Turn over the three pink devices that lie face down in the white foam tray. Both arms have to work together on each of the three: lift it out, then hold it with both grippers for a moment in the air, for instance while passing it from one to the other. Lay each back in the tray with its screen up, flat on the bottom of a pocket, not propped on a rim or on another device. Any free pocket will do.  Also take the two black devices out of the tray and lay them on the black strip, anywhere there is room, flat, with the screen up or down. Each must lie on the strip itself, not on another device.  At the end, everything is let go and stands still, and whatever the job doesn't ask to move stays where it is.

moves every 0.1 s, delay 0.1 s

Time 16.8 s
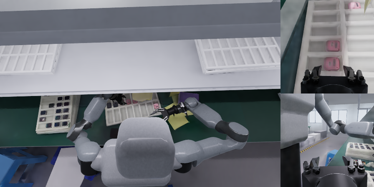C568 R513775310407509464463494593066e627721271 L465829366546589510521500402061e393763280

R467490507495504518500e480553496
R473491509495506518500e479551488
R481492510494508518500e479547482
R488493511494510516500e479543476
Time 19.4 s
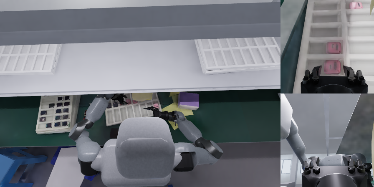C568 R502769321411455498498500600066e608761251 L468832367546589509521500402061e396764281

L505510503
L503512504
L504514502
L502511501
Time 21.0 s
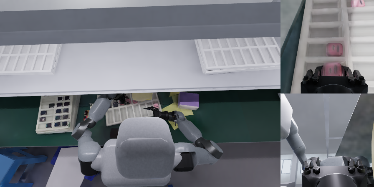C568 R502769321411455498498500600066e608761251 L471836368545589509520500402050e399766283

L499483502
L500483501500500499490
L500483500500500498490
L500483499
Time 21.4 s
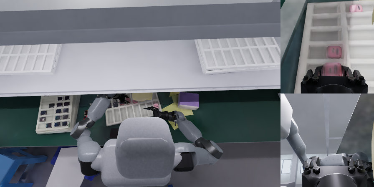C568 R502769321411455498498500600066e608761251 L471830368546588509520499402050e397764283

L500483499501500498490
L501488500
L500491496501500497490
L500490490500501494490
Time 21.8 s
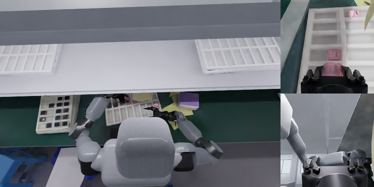C568 R502769321411455498498500600066e608761251 L471825367548587510520500402050e395764282

L499489489501501493490
L499489490501500494490e486497487
L501491491501500495490e488496491
L500492490501501495490
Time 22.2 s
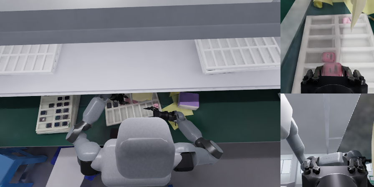C568 R502769321411455498498500600066e608761251 L471821363556582510519499402050e391764277

L501492488501501493490
L499491488501500493490
L499491488501500493490
L500491488501501493490
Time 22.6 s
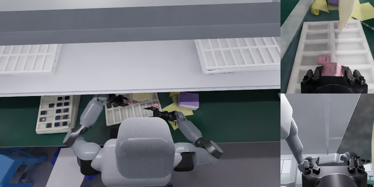C568 R502769321411455498498500600066e608761251 L472818358564577510518498402050e388764271

L499494492500500495490
L499494492500500495490
L500492490501501494490e490496487
L499492488501500493490e489496485
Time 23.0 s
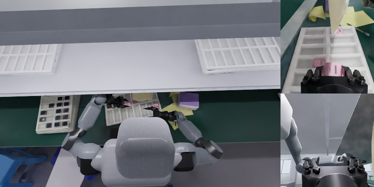C568 R502769321411455498498500600066e608761251 L472816354570571510517497401050e386764265

L499492488501500493490
L500493487501501493490
L499494492501500495490
L499494492500500495490
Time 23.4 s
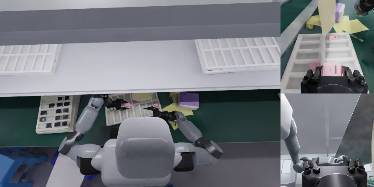C568 R502769321411455498498500600066e608761251 L472813349577563510516497401050e383763259

L500491490501501494490
L499492488501501493490
L500491487501500493490
L499492488500500493490
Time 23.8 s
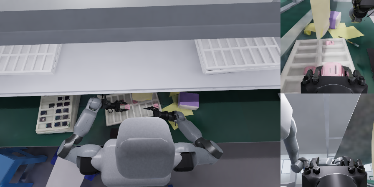C568 R502769321411455498498500600066e608761251 L472810344582556510514497401050e382763254

L500494492500500495490
L500493494501500495490
L502489492501501493490
L502489490501501493490
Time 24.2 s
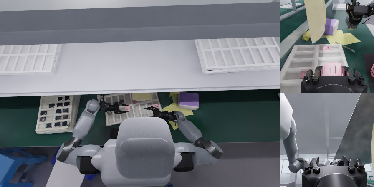C568 R502769321411455498498500600066e608761251 L473807341587548510513496401050e382763249

L502489490501500493490
L502489491500500493490
L503488493501501493490
L505487494501501493490
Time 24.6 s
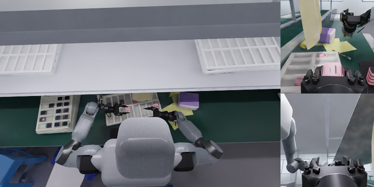C568 R502769321411455498498500600066e608761251 L474803337592539510512496401050e382764245

L506487494500500493490
L506487494501500492490
L506486494501501492490e498498496
L503492496500501495490e496496500
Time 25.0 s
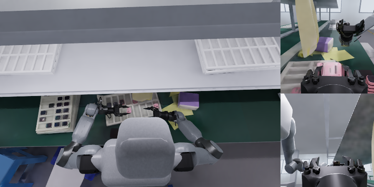C568 R502769321411455498498500600066e608761251 L477797334595528509511496401050e383764243

L502493497500500496490
L505488496501500494490
L506486494501501493490
L506486494501501493490
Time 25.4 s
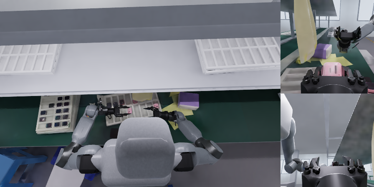C568 R502769321411455498498500600066e608761251 L479794332597521509510496401050e383764241

L505486495501500493490
L504491496500500495490
L504490496500501495490
L505487495501501493490e497498500
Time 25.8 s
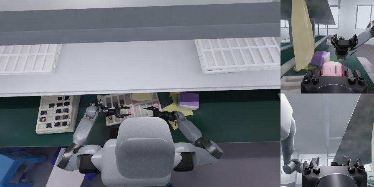C568 R502769321411455498498500600066e608761251 L481789330599512508509496400050e384765240

L505487495501500492490e497497499
L505489494500501493490
L505488494500501493490
L504491496501500495490
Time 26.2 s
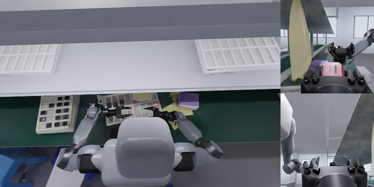C568 R502769321411455498498500600066e608761251 L483784328600501507507497400050e384765239

L504491496501500495490
L505487495501500494490
L506486494500501493490e499499500
L505486494500501492490e498498501
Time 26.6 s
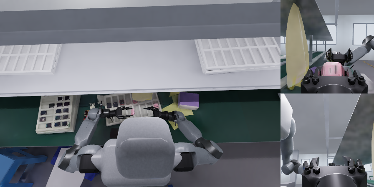C568 R502769321411455498498500600066e608761251 L485780326600493507507497400050e386766238

L505488495501501493490
L504492497501500496490
L504490497500500495490
L505487496500501493490
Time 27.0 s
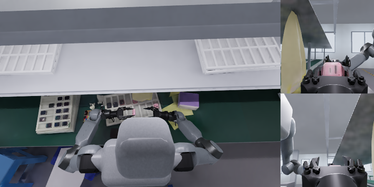C568 R502769321411455498498500600066e608761251 L487776325599484506506498400050e386767238

L506486495501501492490e501501503
L506486496501501493490e499500503
L506487496501501493490
L504490498501500495490
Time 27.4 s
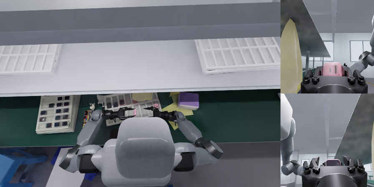C568 R502769321411455498498500600066e608761251 L489770323596474504504498400050e387768238

L505491498500500495490
L505487498500501494490e500500504
L506486497500501493490e500501505
L506487498501500493490
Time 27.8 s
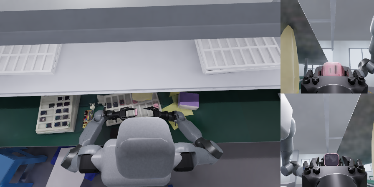C568 R502769321411455498498500600066e608761251 L491766322594466503503499400050e389769239

L506488498501500494490
L505489498501501494490
L504488498501501494490e501501506
L503492499500500496490e498499505
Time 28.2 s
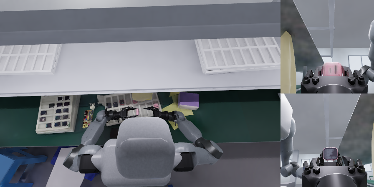C568 R502769321411455498498500600066e608761251 L493761321591458502502500400050e391771239

L501498500
hold
hold
L500498501
L500498500
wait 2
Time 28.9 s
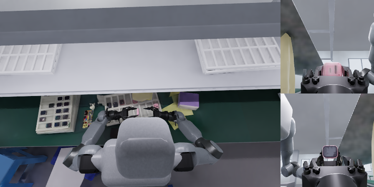C568 R502769321411455498498500600066e608761251 L494760321590456502503500400050e391770240

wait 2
R496498500
R492496500
R486493498
R485492498
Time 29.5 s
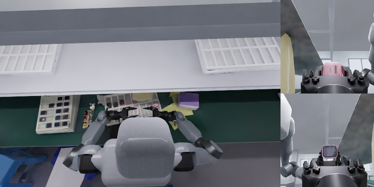C568 R500768321410456498498500600066e607761251 L494760321590456502503500400050e391770240

R486492498501499500500
R490494499e492507496
R492495500e491508495
R493495500
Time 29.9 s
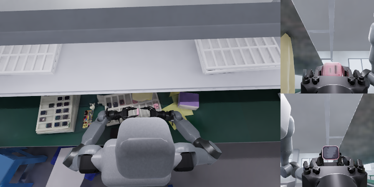C568 R495766321410456497497499600066e606763250 L494760321590456502503500400050e391770240

R494496499
R495496499
R494497499
R495498499
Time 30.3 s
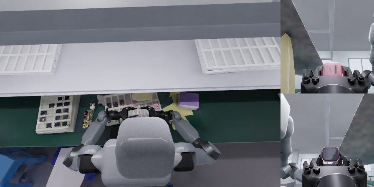C568 R493764321410456497498499600066e605764250 L494760321590456502503500400050e391770240

R496498499
R496498499e494505496
R497498499500499500472e495505496
R498498499500500500472
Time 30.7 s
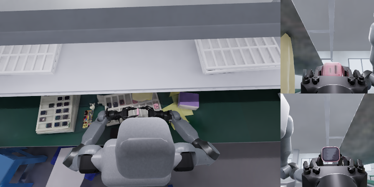C568 R492764321410456497497499600066e604765249 L494760321590456502503500400050e391770240

R499499500500500500481
R500500499500500500489
R500500500500500500489
R500500500500500500489
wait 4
L500500501500500500515
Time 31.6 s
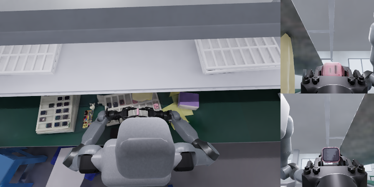C568 R491764321410456497497499600050e603765249 L494760321590456502502500400050e391770240

L500500501500500500515
L500500500500500500512
hold
hold
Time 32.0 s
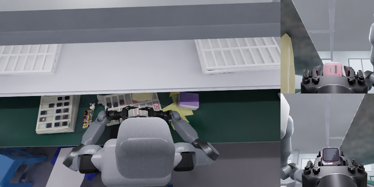C568 R492764321410456497497499600050e603765249 L494760321589455502503500400064e391770240

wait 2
R503502499 L496502500
R507504499 L492504500
R510506502500500498490 L488507502500500502500
R510508503500500497490 L487509503500500504500e486490504
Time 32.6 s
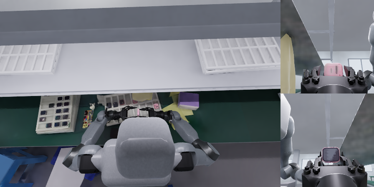C568 R493765320410456497497499600050e604765249 L492761321590456502502500400064e390770240

R510508503500500496490 L487508504499500504500e485489505
R509508504500500496490 L488508504499500504500
R508506503501500497490 L491507503
R506507503501499495490 L491507504500499504500
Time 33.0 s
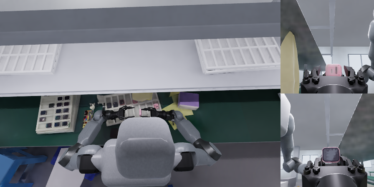C568 R496768321408460497497499600050e606763249 L487764322592461502502499400064e385766241

R505508504501499494490 L490508505500499505500e486488504
R506508506501500494490 L488508505500499506500e484486506
R506508505501500494490 L489509505499500506500
R506508505501500493490 L490509505499500506500
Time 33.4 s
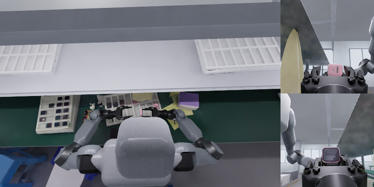C568 R498771322406467495495498600050e608761250 L483767324594467504504499400064e380762242

R505507506501500493490 L490509505500499506500
R505506505501500494490 L489509506500499506500
R505507504501500494490 L489509506499500507500
R505507504501499493490 L489509506499500507500e487486506
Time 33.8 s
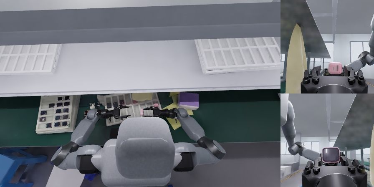C568 R500775323403475495495498600050e610758251 L479771325597476504504498400064e377759243

R505506505501499493490 L488508507500499506500e487486506
R505506505501500494490 L489509506500499506500
R505507504501500494490 L490509506500499506500
R503504503501499496490e507491507 L493505503500500504500
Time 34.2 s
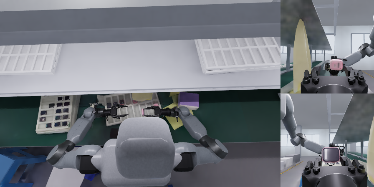C568 R502778325401484494494497600050e613755253 L475775328599485506505498400064e373754245

R503504504501499496490e507490508 L493505504499500504500
R504506504501500494490 L491508505499499506500
R505508505501500493490 L489509506500499507500
R505507504501499494490 L489508505500500506500
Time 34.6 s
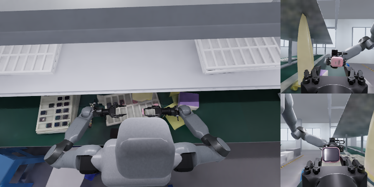C568 R503781326401491493493497600050e615752255 L471778329599492506506497400064e371751245

R505507504501499494490 L489508506500500506500
R505508505501500493490 L488509506499499507500e492488504
R503504504500500496490 L492505504500499504500e493490504
R503503502500500496490 L493506503500500504500
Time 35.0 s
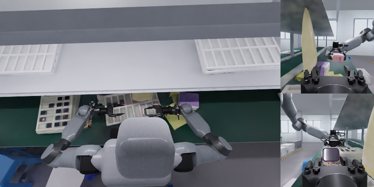C568 R504784327400500492492497600050e617750256 L467781331600501507507497400064e368748247

R504507503501500494490e507489507 L492508504499500505500
R505507504501499493490e508487508 L489509507499499506500
R505507504501499493490 L489509506500499507500
R504507505501499494490 L488509505500499507500
